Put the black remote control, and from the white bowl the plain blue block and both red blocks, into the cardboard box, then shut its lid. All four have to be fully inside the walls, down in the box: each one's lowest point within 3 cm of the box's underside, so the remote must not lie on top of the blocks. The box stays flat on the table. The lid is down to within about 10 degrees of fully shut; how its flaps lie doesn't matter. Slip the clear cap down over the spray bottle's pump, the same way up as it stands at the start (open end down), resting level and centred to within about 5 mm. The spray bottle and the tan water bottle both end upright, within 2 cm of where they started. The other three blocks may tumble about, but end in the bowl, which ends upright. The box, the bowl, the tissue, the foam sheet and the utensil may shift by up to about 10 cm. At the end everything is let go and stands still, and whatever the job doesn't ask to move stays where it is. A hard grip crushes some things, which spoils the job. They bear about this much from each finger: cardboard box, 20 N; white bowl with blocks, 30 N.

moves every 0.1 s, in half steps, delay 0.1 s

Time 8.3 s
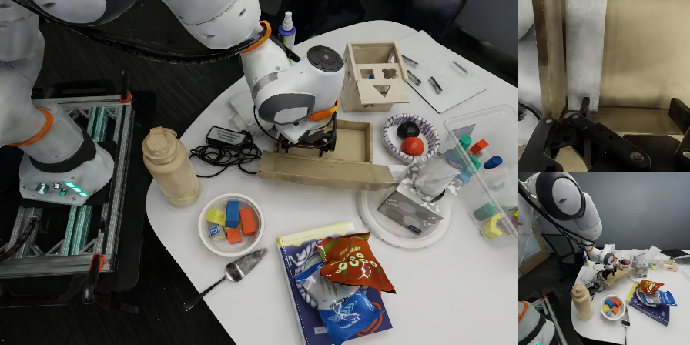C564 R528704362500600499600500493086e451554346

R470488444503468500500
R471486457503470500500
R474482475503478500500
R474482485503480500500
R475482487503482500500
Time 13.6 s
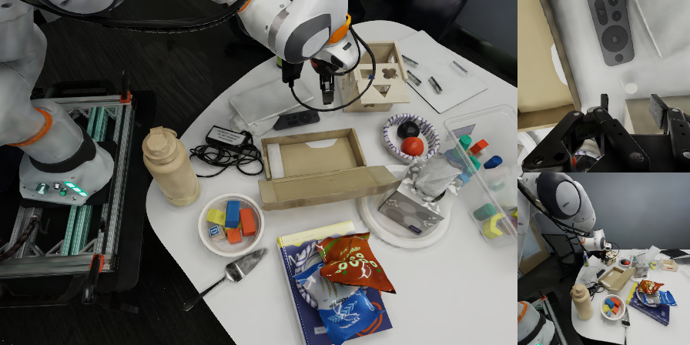C564 R545683400520598504500496600050e449552349

R533534514492488499500
R531530508492490499500
R526524506492492499500
R524520503490494498500
R523518502490494498500
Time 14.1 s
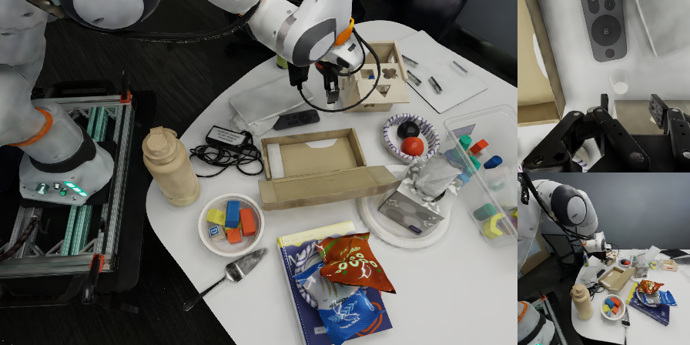C564 R548688403520598505494496600050e453557351

R523518502490496498500
R523518499490496498500
R520514496490496498500
R518510493490496498500
R515506490490498498500
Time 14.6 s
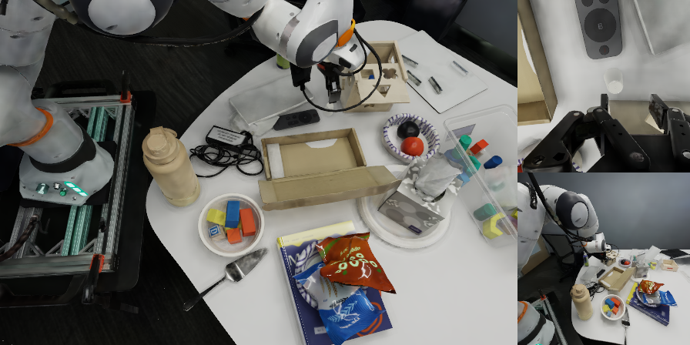C564 R549690405520598506492496600050e455559351

R514504488490498498500
R512504487490498498500
R512504487490498498500
R509504489492500499500
R506502495
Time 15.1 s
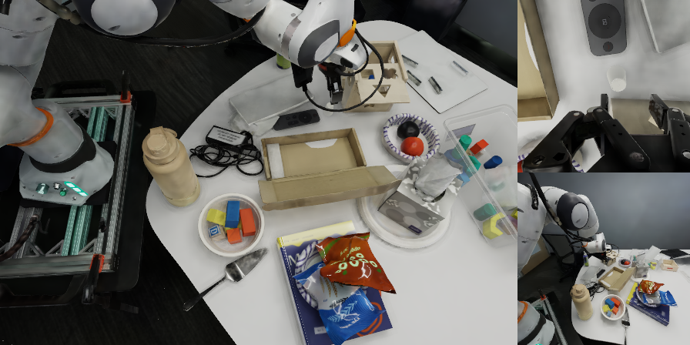C564 R550690404520598504491498600050e456560352

R503502497
hold
hold
hold
hold
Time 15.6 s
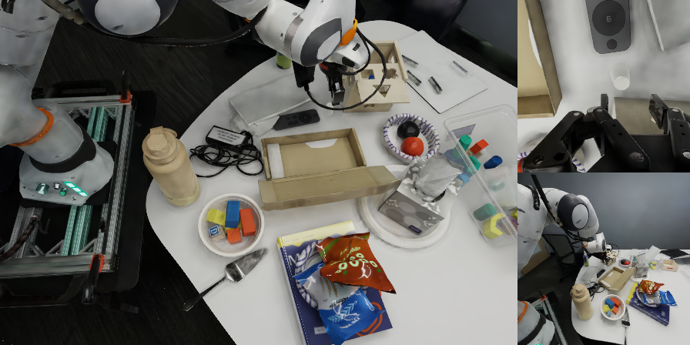C564 R551690404520598501491500600050e456561353

hold
R497518497
R495532494
R495540494
R497540500
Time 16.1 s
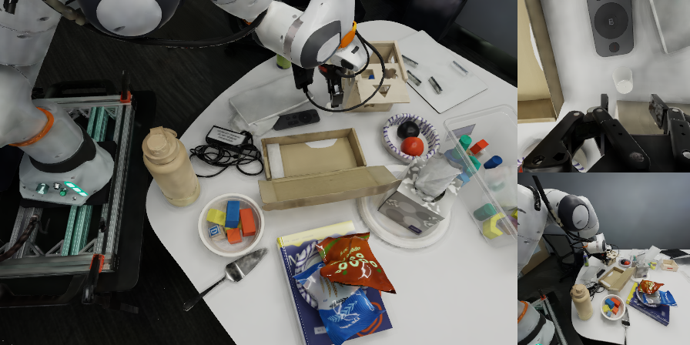C564 R550693403520598500492501600050e456561353

R501534504
R507528508
R508522509505498496500
R508520509505498496500
R508516509505500496500
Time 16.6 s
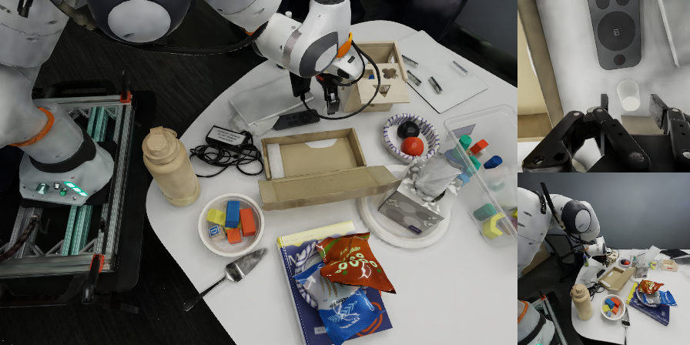C564 R549699402519598499492502600050e458564354

R507516508505500496500
R505516509505500496500
R505512509505498496500
R507508508505498496500
R507504508505498496500
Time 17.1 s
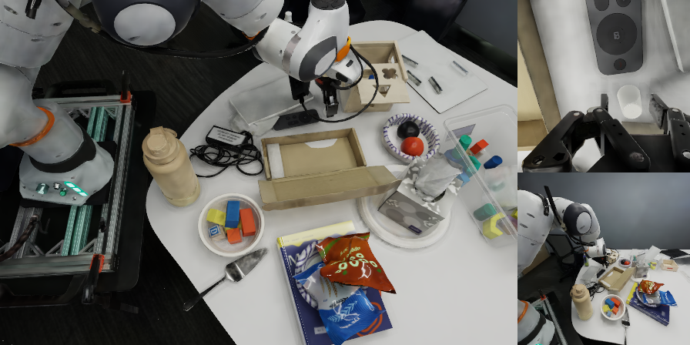C564 R549702402519598499492502600050e459566354

R507500508505498496500
R507500508505498496500
R507500508505498496500
R504500505
hold
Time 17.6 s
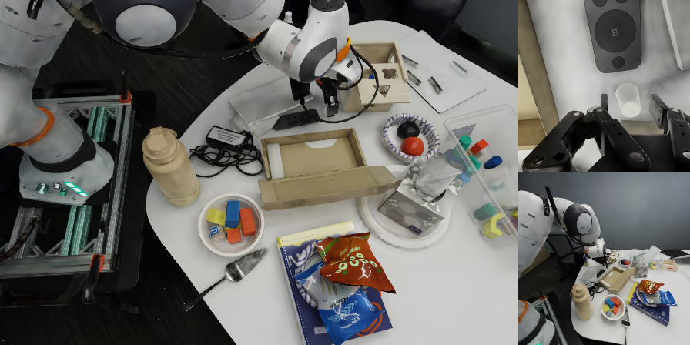C564 R550702402520598501492501600050e460566354

hold
hold
hold
hold
R497500500500500500460
